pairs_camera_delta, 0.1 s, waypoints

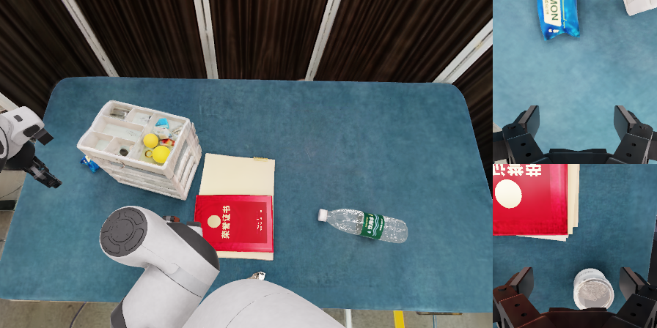R -171 210 721, 0 36 93, -1 93 -36, 80. L -511 27 776, 1 44 90, 76 58 -29, 70. Camera 859, 0 -35 -94

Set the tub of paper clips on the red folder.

R: position x=-38 y=+16 z=+1 rotation rx=+0.5 ry=-2.4 rz=+0.7 grip=-1 | L: position x=+12 y=-51 z=+36 rotation rx=-1.0 ry=-0.9 rz=-2.8 grip=-1
